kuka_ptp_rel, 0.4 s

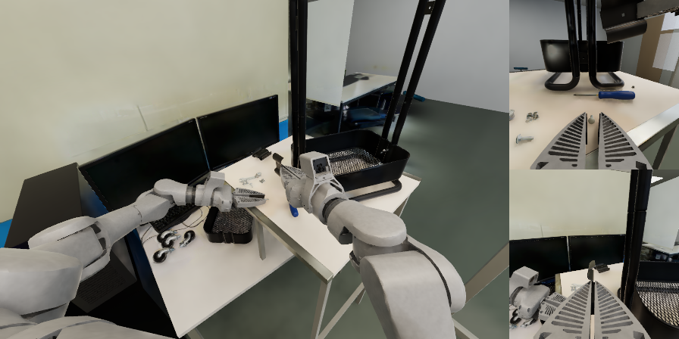R joints -63 6 -33 -147 -24 -61 15, 540 80 188, 85 47 -25, 48 -88 1, 2. L joints 17 53 51 -56 -52 -19 -67, 592 172 15, 32 -90 -29, -94 -34 1, 21. Base. Head 13 36. Camera 46 35 547, 79 22 -58, 20 -98 -9

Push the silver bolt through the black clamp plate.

R: GRIP(0.0)
L: PTP_REL {A1 -0.61, A2 -0.01, A3 0.87, A4 0.70, A5 -0.39, A6 -0.71, A7 0.00}
L: GRIP(20.1)
